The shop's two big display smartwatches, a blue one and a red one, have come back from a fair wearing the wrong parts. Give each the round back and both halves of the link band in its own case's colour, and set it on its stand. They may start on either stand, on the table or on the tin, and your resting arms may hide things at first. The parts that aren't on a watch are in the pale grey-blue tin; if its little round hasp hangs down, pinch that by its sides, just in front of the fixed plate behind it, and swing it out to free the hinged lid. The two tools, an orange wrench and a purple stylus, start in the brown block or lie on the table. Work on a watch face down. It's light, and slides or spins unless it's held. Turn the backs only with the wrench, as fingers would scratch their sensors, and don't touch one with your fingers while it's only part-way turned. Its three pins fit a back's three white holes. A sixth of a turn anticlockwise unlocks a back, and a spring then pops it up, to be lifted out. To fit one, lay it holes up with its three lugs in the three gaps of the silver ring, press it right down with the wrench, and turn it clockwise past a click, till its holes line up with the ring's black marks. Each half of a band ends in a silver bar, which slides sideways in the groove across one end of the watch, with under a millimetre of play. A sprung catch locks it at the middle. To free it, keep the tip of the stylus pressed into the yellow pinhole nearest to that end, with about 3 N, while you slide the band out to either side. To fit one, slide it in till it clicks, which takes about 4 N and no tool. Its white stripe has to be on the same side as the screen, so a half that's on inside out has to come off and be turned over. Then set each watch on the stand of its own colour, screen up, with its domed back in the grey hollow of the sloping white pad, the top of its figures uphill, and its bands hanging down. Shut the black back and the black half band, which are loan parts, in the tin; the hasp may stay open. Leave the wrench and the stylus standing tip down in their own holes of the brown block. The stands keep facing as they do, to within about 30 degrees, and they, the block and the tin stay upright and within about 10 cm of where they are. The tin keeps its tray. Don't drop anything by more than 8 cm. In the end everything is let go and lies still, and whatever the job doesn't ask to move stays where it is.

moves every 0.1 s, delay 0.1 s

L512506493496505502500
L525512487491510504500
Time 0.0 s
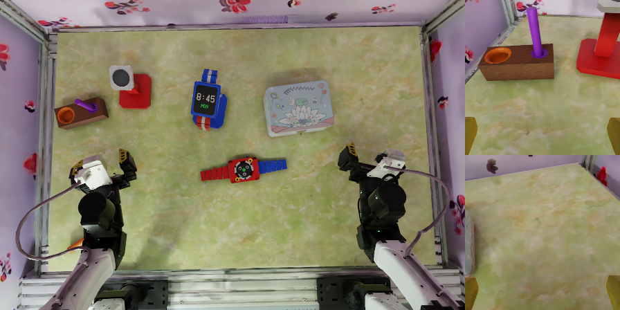C585 R595696272518541589598504479093 L417694264468537587595508531093

L527514485490511505500
L532499488488514506500
L534486491487515507500
L539477493485518508500
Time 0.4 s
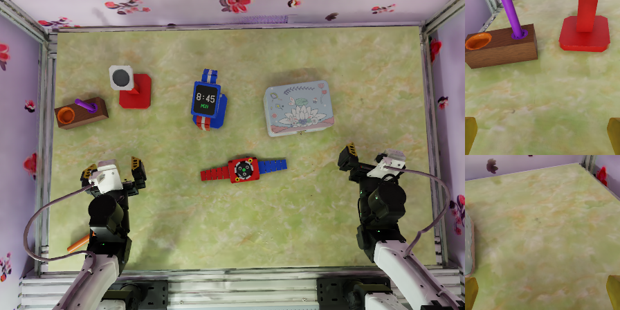C585 R595696272518541589598504479093 L425698260475546585597515520093

L542473497484519508500
L541480496481520509500
L541489491478520510500
L541494489478520510500
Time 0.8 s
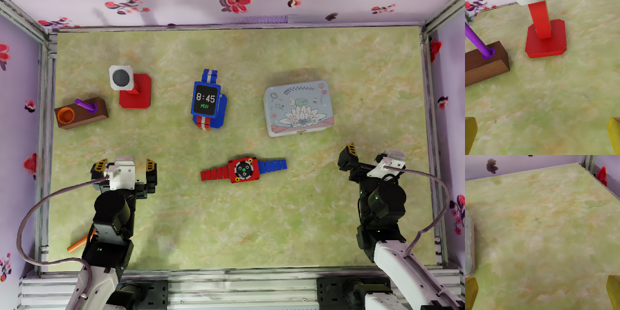C585 R595696272518541589598504479093 L438689261488554583597523500093

L541494488480521510500
L540495489481521510500
L540499489481521511500
L540502489481521511500
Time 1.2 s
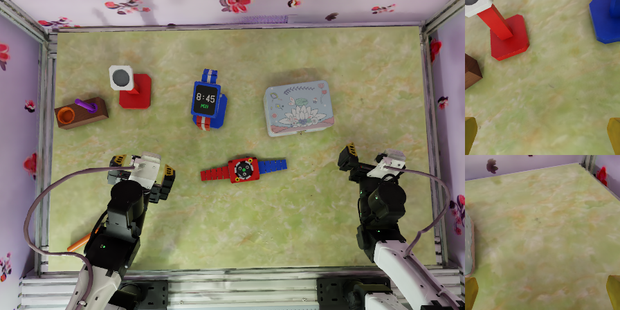C585 R595696272518541589598504479093 L451685260498567574593529476093

L540503487481521511500
L539502487482521510500
L539500487482522510500
L538500486482522510500
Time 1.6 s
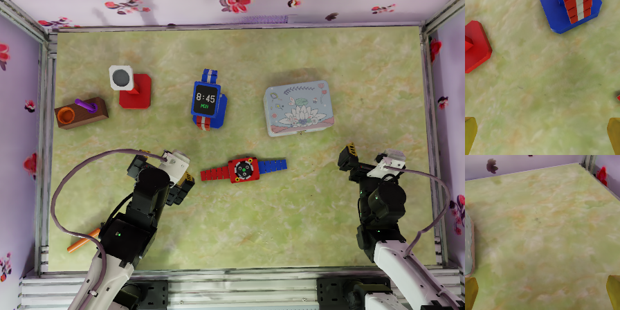C585 R595696272518541589598504479093 L464686259505579561582531452093

L538500486482522510500
L538502485482522510500
L537504484482522510500
L537507484482522510500
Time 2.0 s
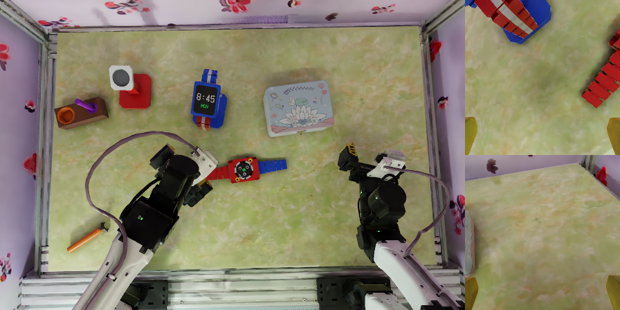C585 R595696272518541589598504479093 L477686258510588547567529432093

L537509483482522510500
L537513483481522510500
L536517482481523510500
L535521482481523510500
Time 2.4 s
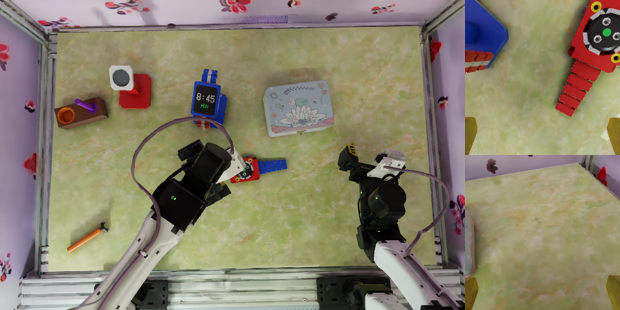C585 R595696272518541589598504479093 L491689258510594532549523416093

L533522480482522510500
L521516482485517508500
L517514483486515507500
L514512485487513507500
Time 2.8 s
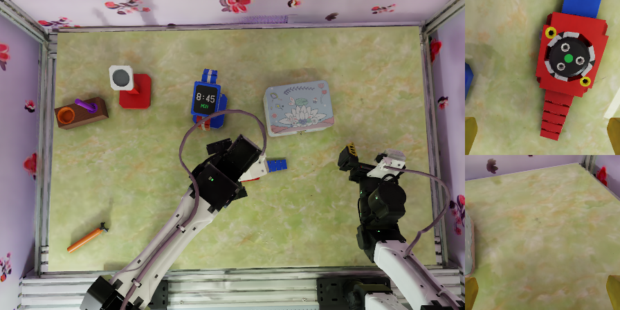C585 R595697272518541589598504479093 L502695256508598519530515406093

L517512488488512506500
L514512486489511506500
L507512485490508505500
L502511487492506504500
